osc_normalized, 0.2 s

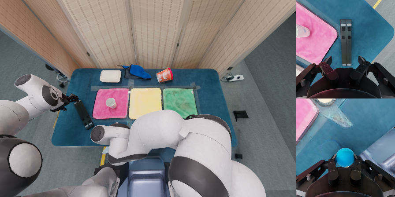R 252 203 48, -1 0 -100, -66 -75 1, 48. L 455 533 155, 0 0 -100, -63 78 0, 85. Camera 210 -29 875, 41 3 -91, 4 -100 -1

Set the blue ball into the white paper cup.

[0.050, 0.018, 0.183, 0.000, 0.004, -0.003, 0.41, 0.000, 0.000, 0.000, 0.000, 0.000, 0.000, -1.00]
